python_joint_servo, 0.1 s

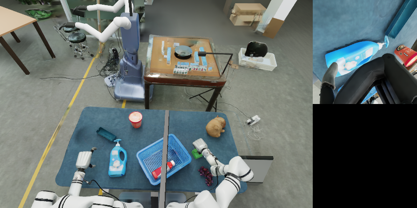R joints 43 -71 -1 -80 -64 42 -30, 437 -330 53, 0 0 -100, 92 39 0, 11, tips 4 97 116, -12 108 151, -15 76 85, -31 80 76, -49 80 72. L joints -5 -66 -1 -91 84 84 8, 322 414 172, 42 -37 -82, 89 1 45, 96, tips 7 64 141, 20 153 141, 24 82 98, 35 81 74, 51 81 66. Camera -63 19 1266, 62 -1 -79, 1 -100 3
right.servo_j([0.747, -1.241, -0.018, -1.404, -1.122, 0.738, -0.518])
right.gripper.move(0.011)
right.move_thumb(0.004, 0.097, 0.116)
right.move_index(-0.012, 0.108, 0.151)
right.move_middle(-0.015, 0.076, 0.085)
right.move_ring(-0.031, 0.080, 0.076)
right.move_little(-0.049, 0.080, 0.072)
left.servo_j([-0.091, -1.161, -0.018, -1.594, 1.462, 1.466, 0.135])
left.gripper.move(0.096)
left.move_thumb(0.007, 0.064, 0.141)
left.move_index(0.020, 0.153, 0.141)
left.move_middle(0.024, 0.082, 0.098)
left.move_ring(0.035, 0.081, 0.074)
left.move_little(0.051, 0.081, 0.066)

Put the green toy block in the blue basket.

right.servo_j([0.757, -1.193, -0.015, -1.454, -1.108, 0.732, -0.525])
right.gripper.move(0.000)
